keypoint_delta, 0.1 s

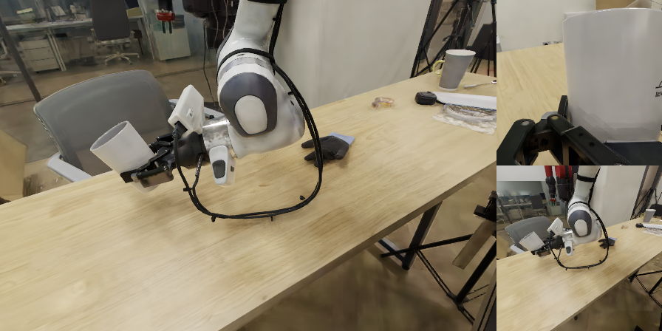R -251 287 443, -97 22 -1, -1 -3 100, 76. Camera 391, -3 56 83, 100 6 0

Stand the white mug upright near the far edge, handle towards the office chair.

R497508484491490576510495495
